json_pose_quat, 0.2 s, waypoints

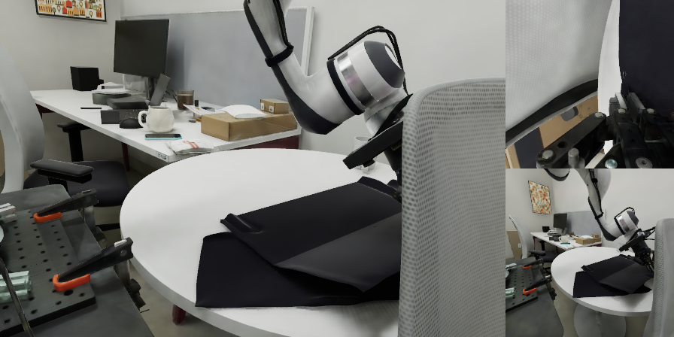R 639 -367 96, -5 -68 -74, 5 73 -68, 9. Camera 81 -541 345, 60 73 -33, 79 -61 6
{"arm": {"position": [0.639, -0.367, 0.096], "rotation": [0.014, -0.030, -0.931, 0.363], "gripper": 0.009}}

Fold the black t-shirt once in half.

{"arm": {"position": [0.642, -0.373, 0.085], "rotation": [0.010, -0.022, -0.926, 0.378], "gripper": 0.000}}
